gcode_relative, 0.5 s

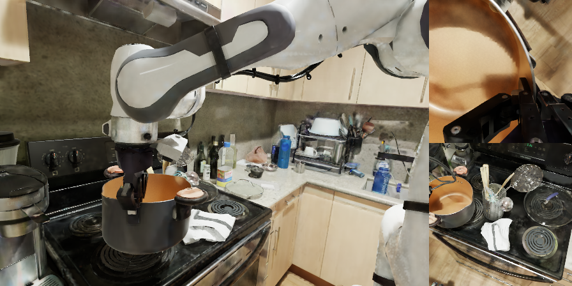R 487 183 259, 0 -1 -100, -62 79 0, 4. Camera 95 453 515, 57 -80 -18, -80 -59 7

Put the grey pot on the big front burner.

G91 G1 X30.8 Y-8.0 Z-66.4 A0.0 B0.0 C0.0 S0.0
